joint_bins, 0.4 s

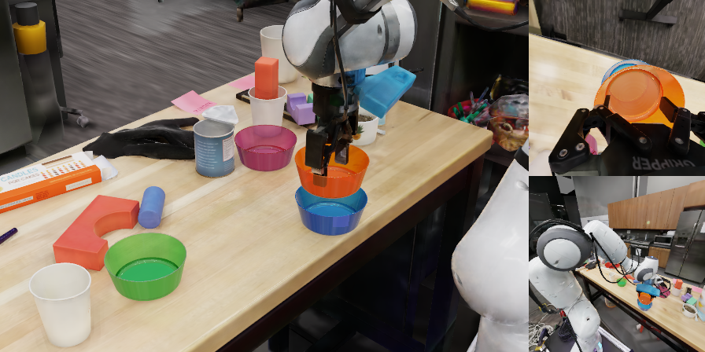R joints -17 -11 -17 -145 -3 135 -34, 366 -245 93, -2 1 -100, -4 100 1, 82. Camera -59 658 673, 45 -74 -51, -85 -52 0

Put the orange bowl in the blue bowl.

125 128 131 127 130 129 126 255
